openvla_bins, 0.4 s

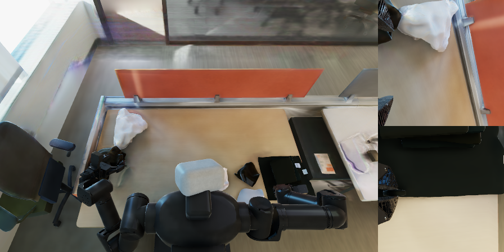R 601 465 1310, 37 47 80, 5 85 -52, 9. L -417 187 1203, 31 -32 89, 92 33 -20, 92. Camera 1366, 1 -55 -83

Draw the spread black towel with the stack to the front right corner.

127 143 118 128 130 131 0 128 128 128 128 128 128 255
